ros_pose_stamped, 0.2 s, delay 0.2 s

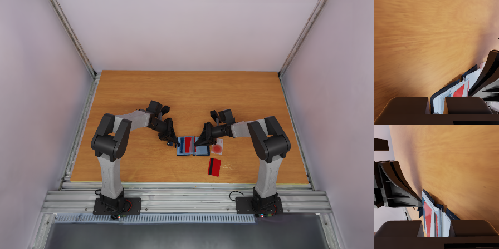R 282 -45 22, 1 88 -48, -3 -48 -88, 6. L 300 57 13, -3 -71 -70, -2 -70 71, 0. Camera -141 14 947, 50 -1 -86, -1 -100 1
right_pose: {position: {x: 0.2817, y: -0.0450, z: 0.0216}, orientation: {x: -0.860, y: 0.014, z: 0.002, w: 0.510}}
right_gripper: {position: 0.0060}
left_pose: {position: {x: 0.2997, y: 0.0567, z: 0.0132}, orientation: {x: 0.922, y: -0.015, z: -0.012, w: 0.387}}
left_gripper: {position: 0.0000}

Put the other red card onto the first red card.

right_pose: {position: {x: 0.2826, y: -0.0440, z: 0.0193}, orientation: {x: -0.860, y: 0.015, z: 0.004, w: 0.509}}
right_gripper: {position: 0.0070}
left_pose: {position: {x: 0.2940, y: 0.0652, z: -0.0061}, orientation: {x: 0.934, y: -0.011, z: -0.020, w: 0.355}}
